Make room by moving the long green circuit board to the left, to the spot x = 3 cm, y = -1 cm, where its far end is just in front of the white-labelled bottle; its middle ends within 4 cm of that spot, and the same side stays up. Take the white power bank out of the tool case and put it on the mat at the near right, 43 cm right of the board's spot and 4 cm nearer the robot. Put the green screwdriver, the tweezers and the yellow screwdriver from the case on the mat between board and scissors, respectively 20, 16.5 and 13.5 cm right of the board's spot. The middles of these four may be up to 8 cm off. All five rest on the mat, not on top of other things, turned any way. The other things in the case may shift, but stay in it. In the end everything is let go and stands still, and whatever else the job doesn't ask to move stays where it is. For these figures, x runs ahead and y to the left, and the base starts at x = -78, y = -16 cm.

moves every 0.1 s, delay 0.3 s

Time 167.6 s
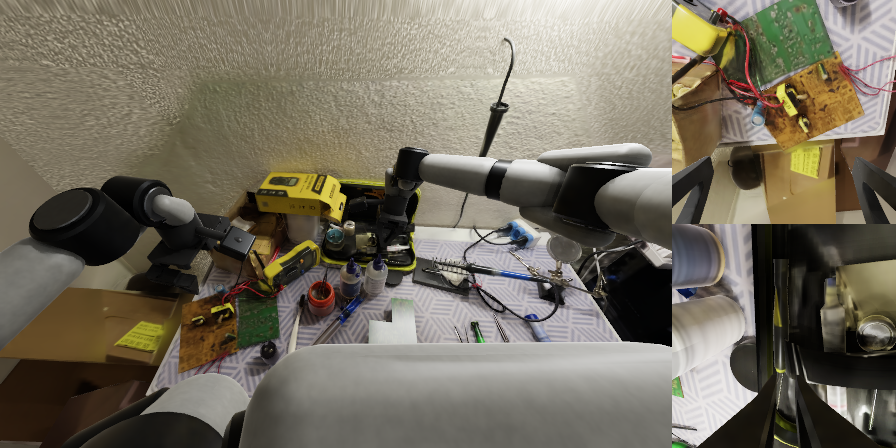C546 R533631360484593465513537592012e579546308 L442600319500600501482501402090e414560232

hold
R498511496500500500515
R496522491500500500515
R494527488499499500509
R495524489
R497517494
R498512495
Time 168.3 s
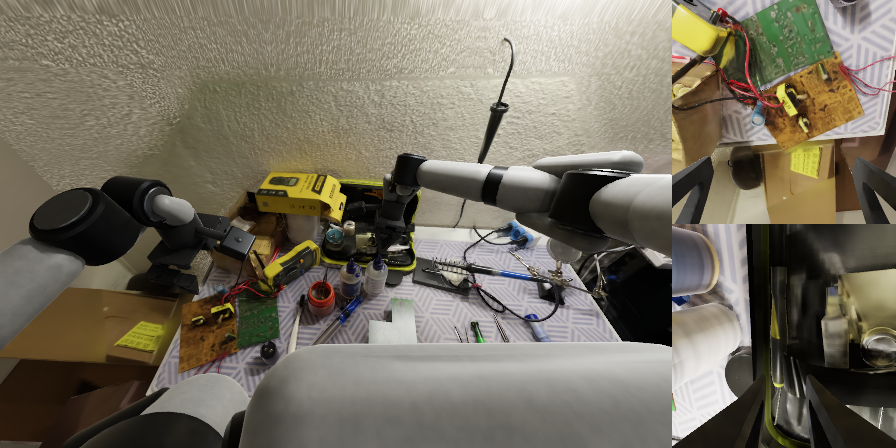C546 R531635359483593466513536592026e579548308 L442600319500600501482501402090e414560232

R500506497
R500503498
R500502498500500500474
R500502498500500500474
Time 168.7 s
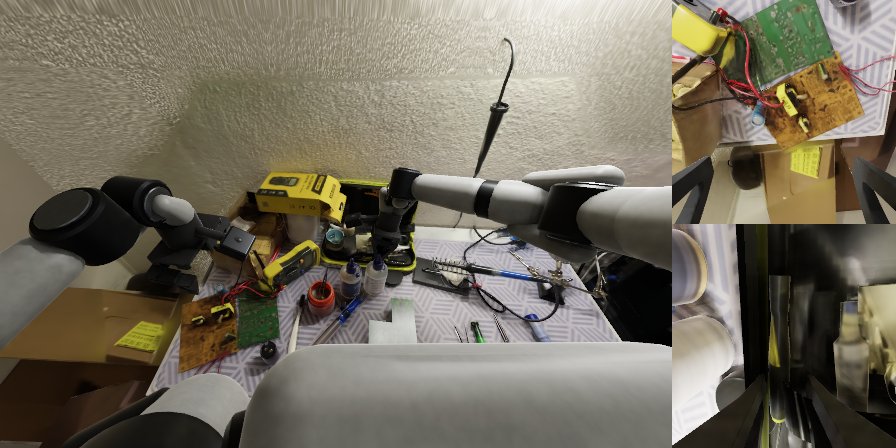C546 R530642356483592466512537592026e577552307 L442600319500600501482501402090e414560232

R501501499500500500487
R501499500500500499492
R501499499500500499490
R501499499500500500490
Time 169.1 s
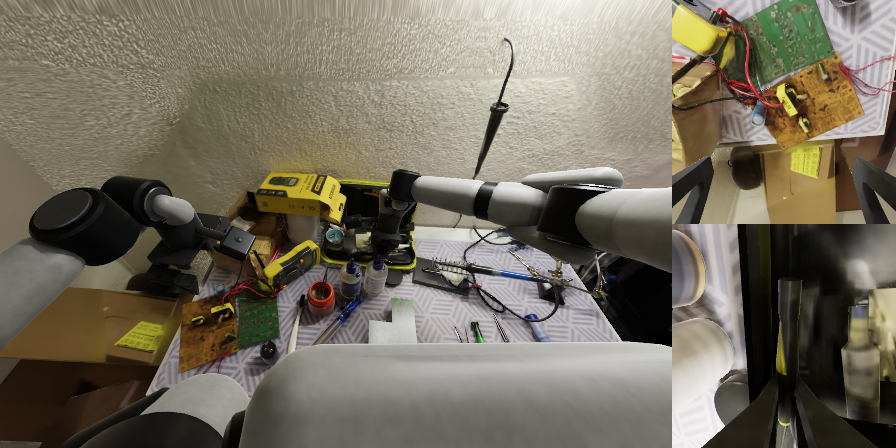C546 R530643356483592465512537592010e577553307 L442600319500600501482501402090e414560232

R501499500500500500490
R499493500
R500488501
R500478502
R501469502
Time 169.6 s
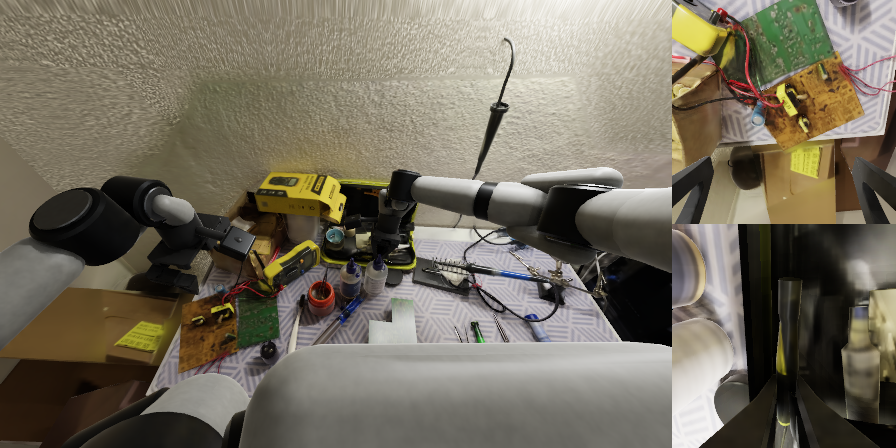C546 R529643356483592466512537592011e578553307 L442600319500600501482501402090e414560232

R502464502
R503465501
R503478501
R503491501
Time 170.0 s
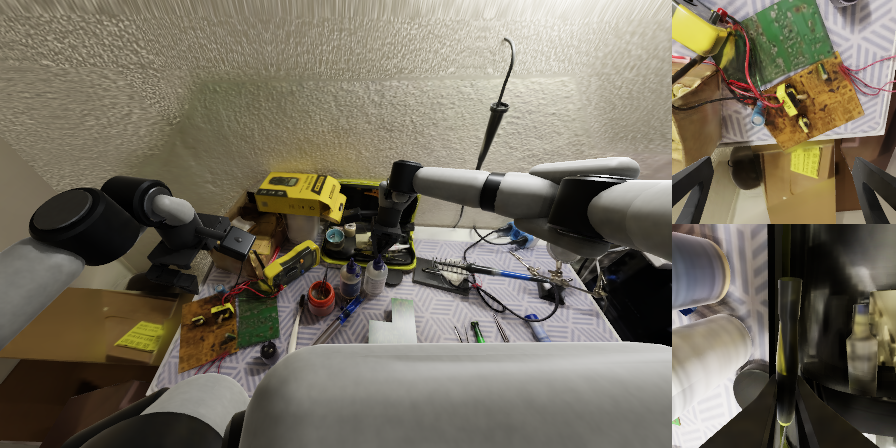C546 R529637355483592465511537592011e579550307 L442600319500600501482501402090e414560232

R501497499
R501498499
R500498499
hold
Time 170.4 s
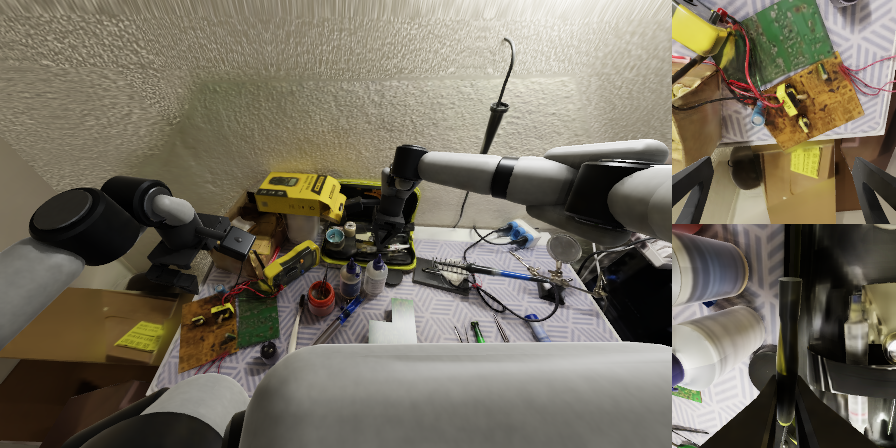C546 R529628356484593467511535593011e581544307 L442600319500600501482501402090e414560232

hold
hold
hold
hold
hold
